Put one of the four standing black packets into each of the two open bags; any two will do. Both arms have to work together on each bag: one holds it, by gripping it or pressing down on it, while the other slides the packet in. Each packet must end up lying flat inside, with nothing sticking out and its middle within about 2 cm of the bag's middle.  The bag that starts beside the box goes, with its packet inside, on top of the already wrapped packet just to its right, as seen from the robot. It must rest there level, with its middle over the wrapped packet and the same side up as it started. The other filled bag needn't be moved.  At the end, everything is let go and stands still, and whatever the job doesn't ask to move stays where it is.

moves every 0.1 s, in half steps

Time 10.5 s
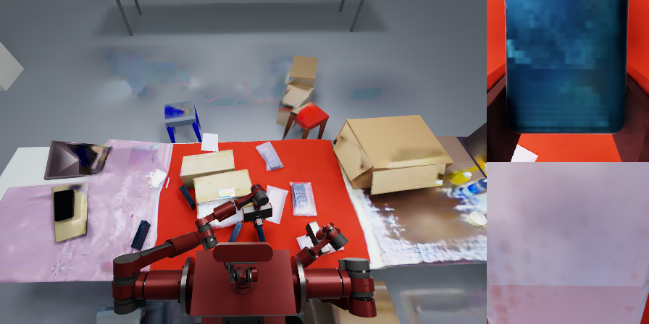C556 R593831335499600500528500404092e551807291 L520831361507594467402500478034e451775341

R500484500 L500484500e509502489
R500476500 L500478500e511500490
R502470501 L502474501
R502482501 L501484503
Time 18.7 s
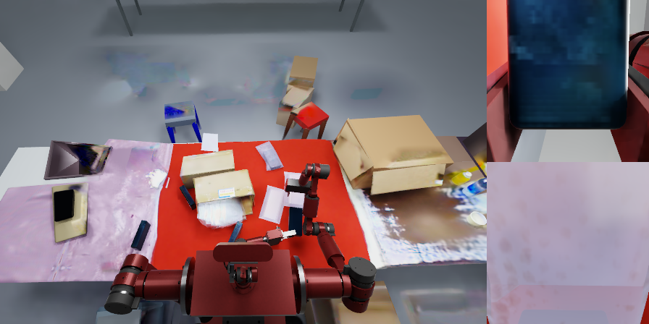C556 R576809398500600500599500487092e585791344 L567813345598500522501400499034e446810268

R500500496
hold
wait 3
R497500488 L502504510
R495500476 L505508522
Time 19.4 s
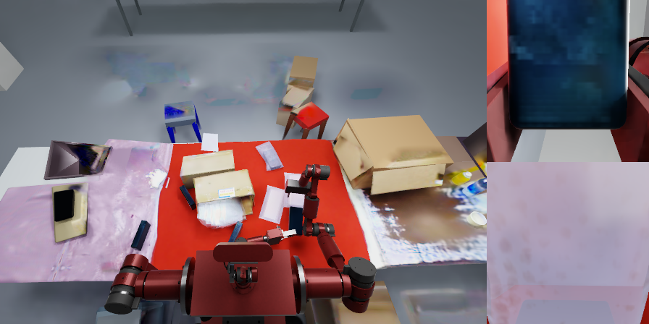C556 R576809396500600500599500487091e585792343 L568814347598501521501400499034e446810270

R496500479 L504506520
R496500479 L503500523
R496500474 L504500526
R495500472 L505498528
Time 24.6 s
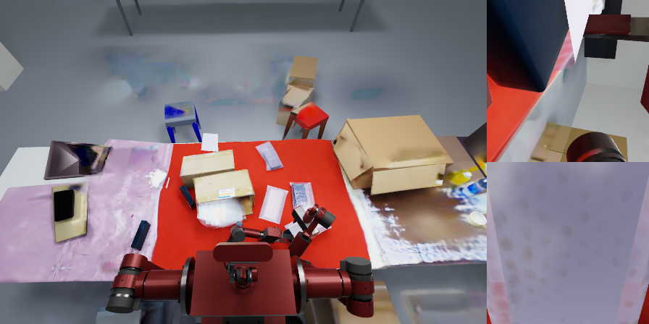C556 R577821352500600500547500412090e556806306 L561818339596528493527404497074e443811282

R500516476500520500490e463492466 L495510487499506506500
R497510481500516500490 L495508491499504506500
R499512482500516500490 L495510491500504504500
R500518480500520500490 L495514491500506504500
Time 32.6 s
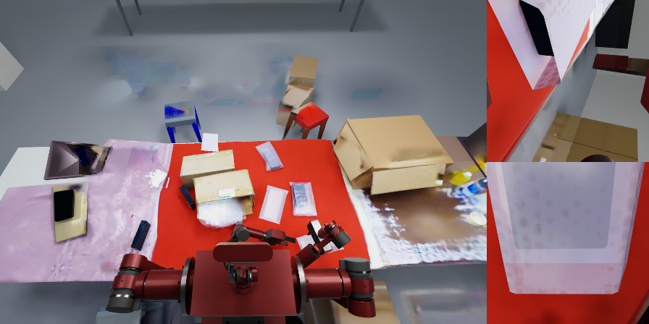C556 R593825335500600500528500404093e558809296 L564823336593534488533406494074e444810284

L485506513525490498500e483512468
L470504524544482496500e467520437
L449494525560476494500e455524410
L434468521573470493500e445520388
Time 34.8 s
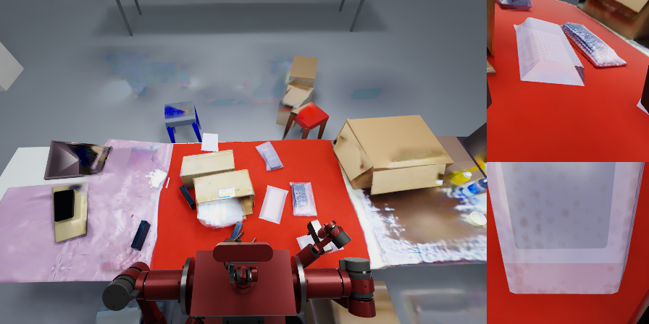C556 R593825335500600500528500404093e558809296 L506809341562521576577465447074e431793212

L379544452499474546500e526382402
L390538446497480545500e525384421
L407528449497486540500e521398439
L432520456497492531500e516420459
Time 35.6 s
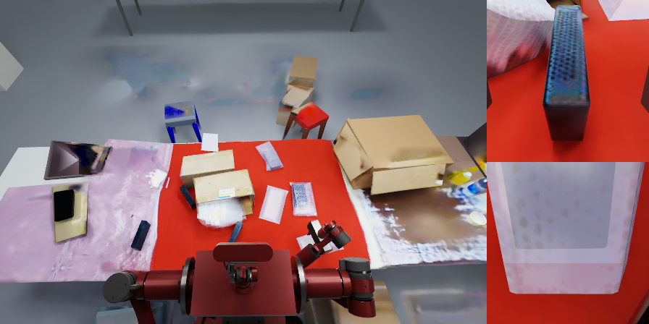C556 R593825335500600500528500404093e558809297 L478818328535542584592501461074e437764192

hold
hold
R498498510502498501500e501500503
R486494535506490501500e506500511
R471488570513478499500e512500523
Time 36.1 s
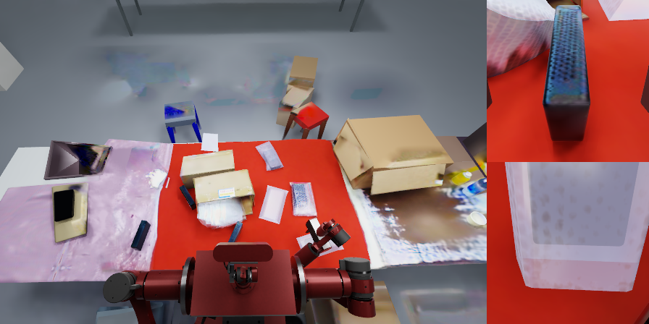C556 R591824340499600503534503406093e559809299 L478818328535542584592501461074e437764192

R453478599517470501500e517498536
R436470618521462503500e522496549
R417464627523456502500e527494556
R399462621520452500500e534492561
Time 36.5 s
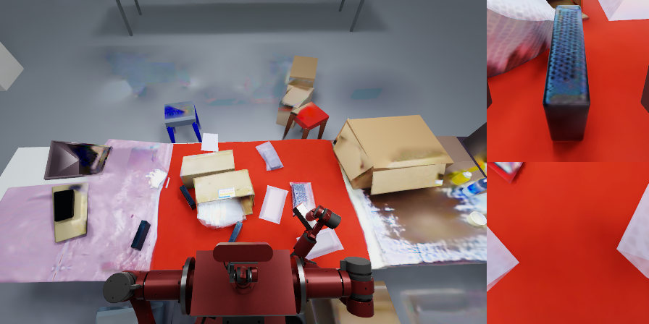C556 R575818364494598517559517421093e564808308 L478818328535542584592501461074e437764192

R389462610516448498500e537488569
R384468592512448497500e540484573
R387480570506452496500e542480572
R399494549501456494500e545476571
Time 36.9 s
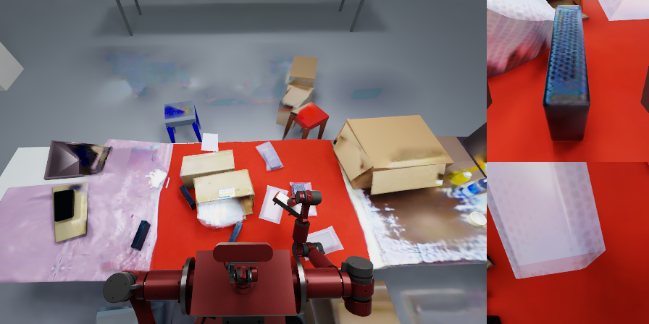C556 R551813381489597521583520449092e572804323 L478818328535542584592501461074e437764192

R415508532493460490500e545472571
R437518518487468490500e544470568
R458524510485476489500e545468562
R478528505483482488500e542468554
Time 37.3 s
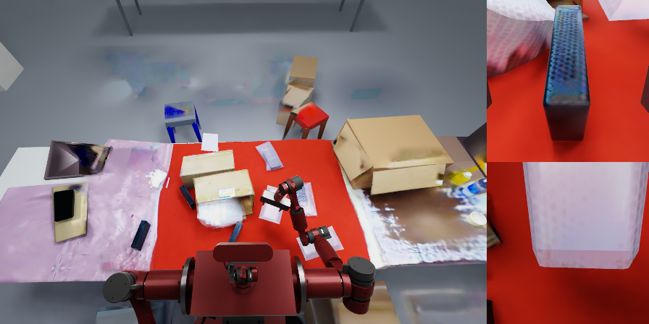C556 R539817384493599509594509467092e581799336 L478818328535542584592501461074e437764192

R493526501485488489500e534470546
R502522501487494490500e529476537
R505516502491496491500e521480527
R504510502494498495500e512488517
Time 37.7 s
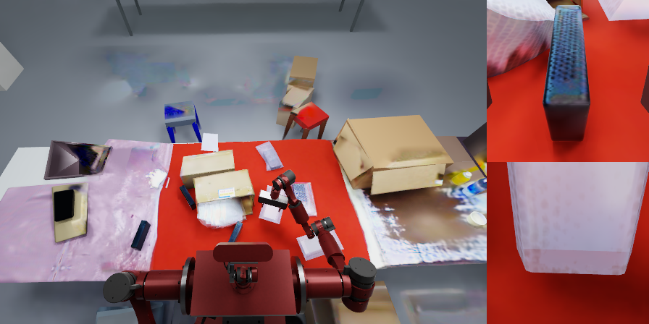C556 R539822385500600500596500471092e586794343 L478818328535542584592501461074e437764192

R503504499e506496507
hold
hold
hold
hold
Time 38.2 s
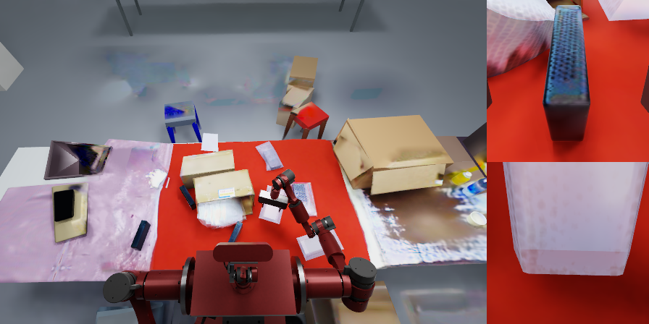C556 R539822385500600499596500471092e587794344 L478818328535542584592501461074e438764192

R504512502 L501512503500498500484
R505522502500502500500 L502522505500498500484
R507524503 L504524506500498500494
R507526503 L503526508
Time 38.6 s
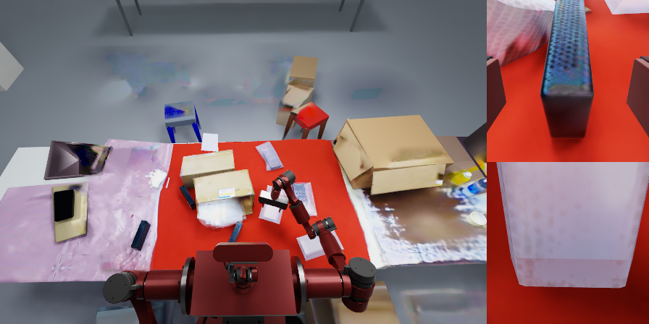C556 R540825386500600500595500470092e588795343 L478823329534542584593501463060e439765193

R509526504500502500500 L503528508
R510524502 L503526508
R504522500 L504524511501500498493
R500520500 L505524513501500498493
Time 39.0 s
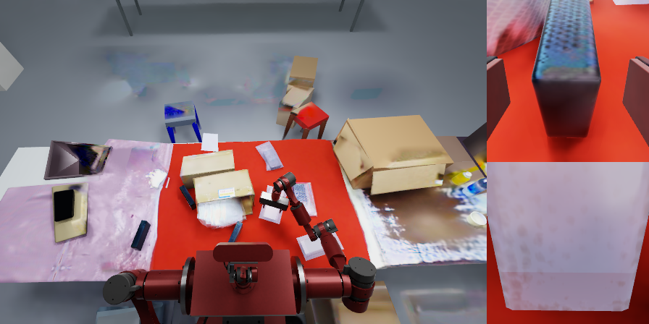C556 R541830386500600500595500469092e590797341 L479828331534542584593500463055e439769196

R500518500 L504520515
R500518500 L505520513
R500518500 L503520512
R502516501 L504520511
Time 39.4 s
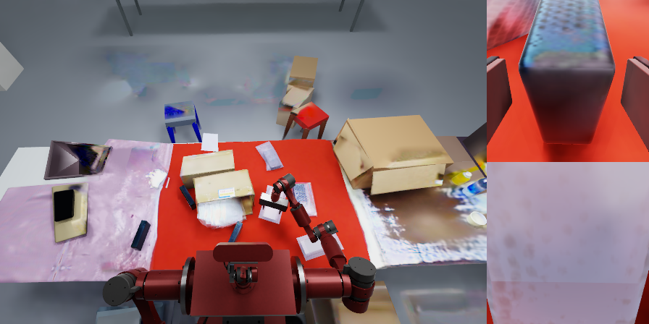C556 R541834386500600500595500469092e591798339 L480832333534542584593500462054e440773198

R500512500 L503514508
R500504500500502500477 L502506505500500500460
R500500500500502500477 L501500503500500500460
R500500500500500500479 L500500500500498500477
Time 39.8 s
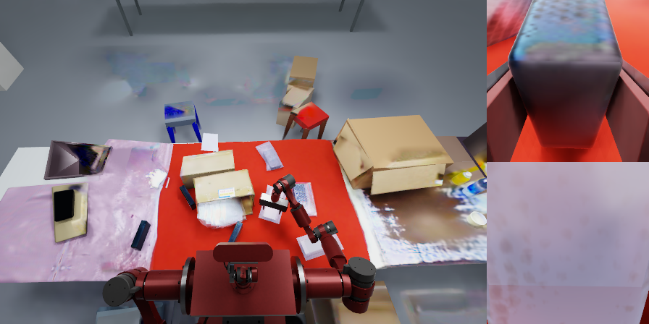C556 R541835386500600500595500469091e591798339 L480834334534541585593500463034e441774200

R500500500500500500479 L500500500500500500477
R500502500500500500479 L500500500500500500477
R500488500 L499490497
R500476500 L497478497
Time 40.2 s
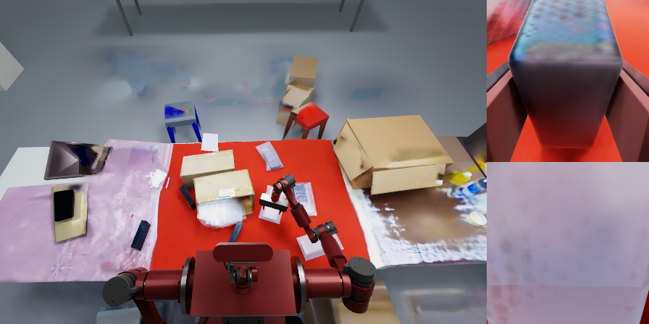C556 R542834386500600500595500469091e591798339 L480833334534542584593500463034e441773199

R500472500 L500474496
R499482502 L501484498
R500482500 L499484497
R500476500 L497478497
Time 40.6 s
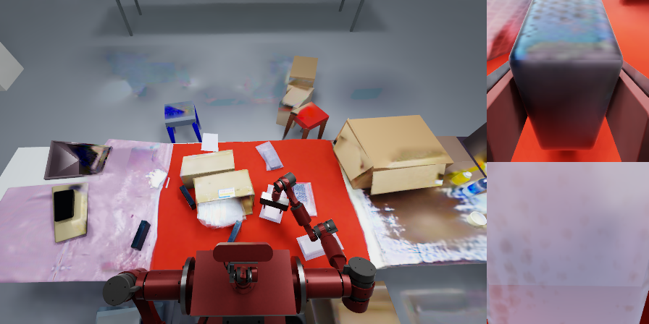C556 R542830386501600499595499468091e590797341 L480828334533542585593500463034e441771198

R500472500 L498476495
R500482500 L499484497
R499492502 L500494500
hold
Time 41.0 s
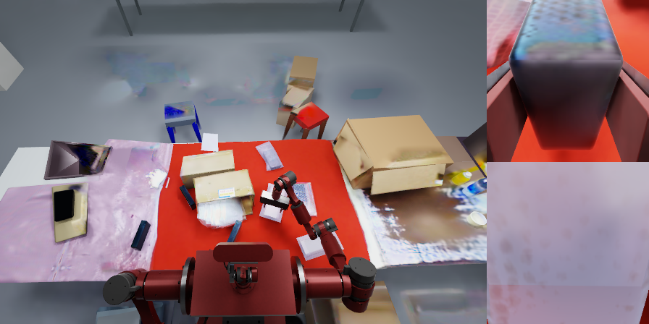C556 R542827386501600500595499468091e590795342 L480826333533542584593500463034e441770197

hold
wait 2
R506498501500502500490e508500501
R524496504502508501490e531496505
R548490511504518502490e560492512
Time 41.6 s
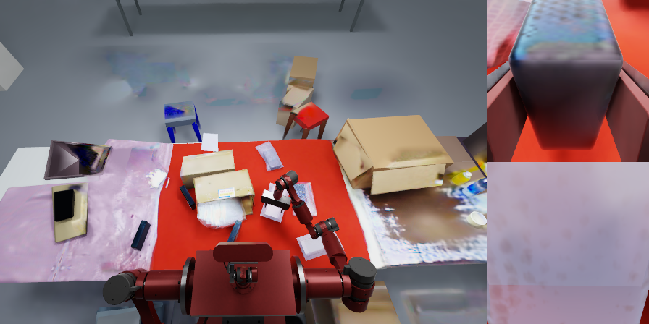C556 R545826386500600500593500464091e595795343 L480826333533542584593500463034e441770197

R571484512505524502490e587486515
R588480509506530501490e606480513
R601478499504534500490e619472508
R608476489502534501490e626466502
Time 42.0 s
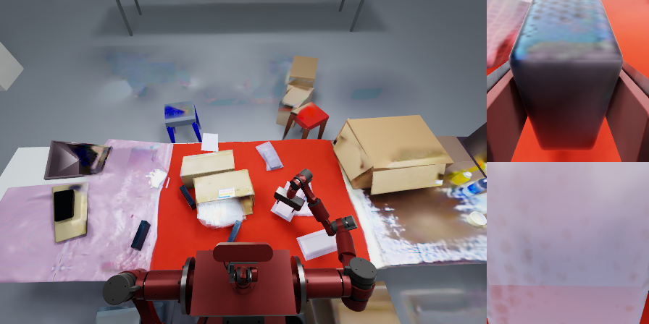C556 R563822386499600503582503443091e616790345 L480826333533542584593500463034e441770197

R608476479499534502490e627462491
R604478470497534501490e618460485
R594480461496530498490e606460480
R579484461495526498490e589464478
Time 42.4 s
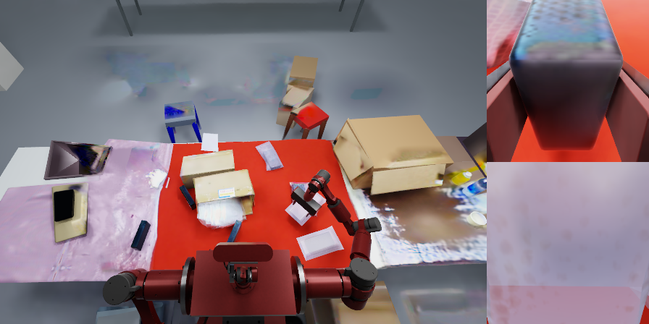C556 R583817380500600501566501425091e639783342 L480826333533542584593500463034e441770197

R559488467495520498490e565472481
R535492481498512499490e539484487
R514496493e516494494
hold
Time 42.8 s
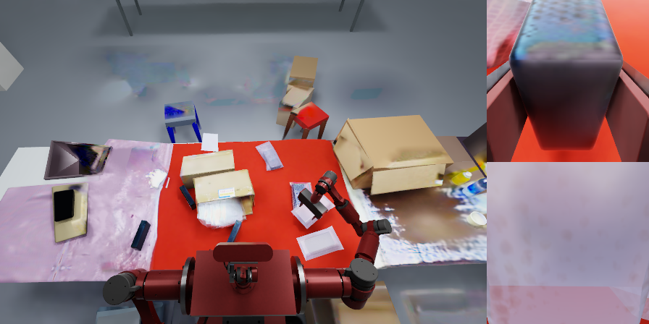C556 R589816376500600500560499420091e646779340 L480826333533542584593500463034e441770197

hold
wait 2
L504500502499500497490e499502502
L512500503499500493490e496510505
L525498509498502486490e493520510
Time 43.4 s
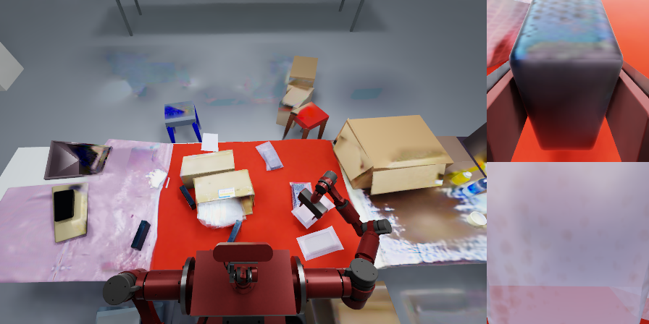C556 R589816376500600500560500420091e647779340 L481826334535541584593496463034e441771198

L537496515498502479490e491532516
L547494517497502472490e487540520
L557494519497504468490e483550528
L564492522495506463490e480558535
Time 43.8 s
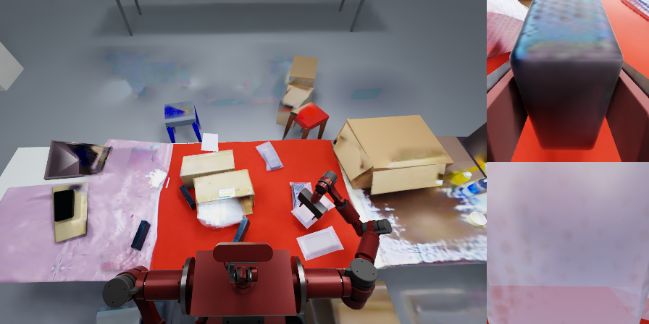C556 R589816376500600500560500420091e647779340 L490825337543536583590479462034e438778201

L573490522494510460490e478562543
L579488520493512457490e476566548
L581488519489514456490e475568557
L582486517487516457490e473570565
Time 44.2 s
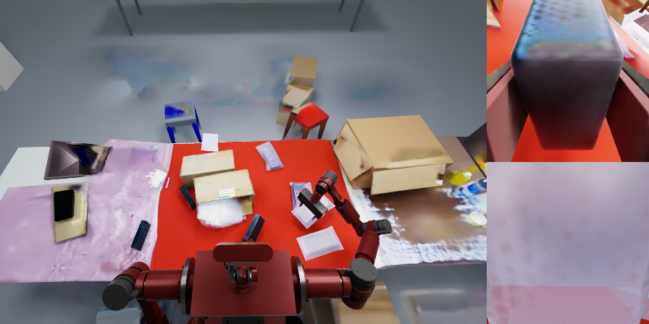C556 R589816376500600500560500420091e647779340 L509822341562523575573446457034e433793213

L584486514485518456490e470570572
L581488510481520459490e469568578
L576488508479522460490e469564585
L570488505477524463490e469558589
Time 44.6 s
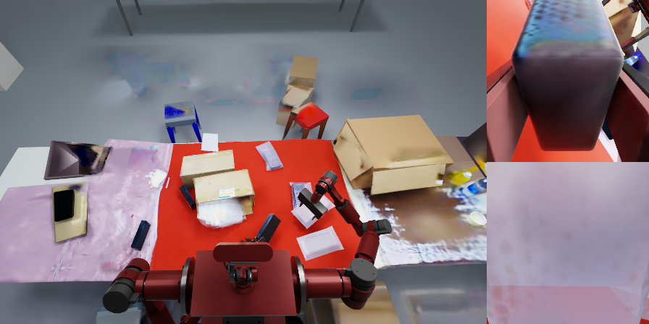C556 R589816376500600500560500420091e647779340 L526820342578512562545421459034e426807230

L564492505475526467490e469554593
L557494504476526471490e470546596
L549496502475524473490e470540596
L540496503473524477490e471534594
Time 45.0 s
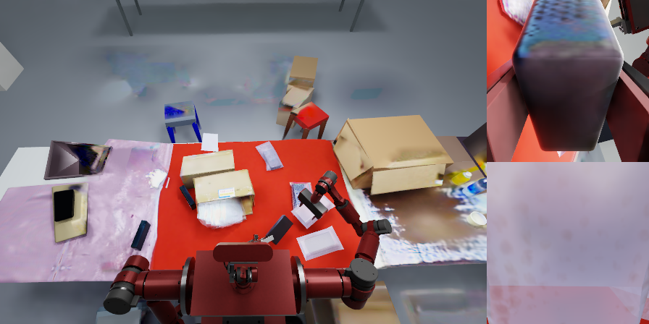C556 R589816376500600500560500420091e647779340 L538819342589505544520407470034e420816249

L532498506473522481490e472526592
L525498509476520485490e473520589
L518498508476518485490e476516583
L515498511477516488490e478510578
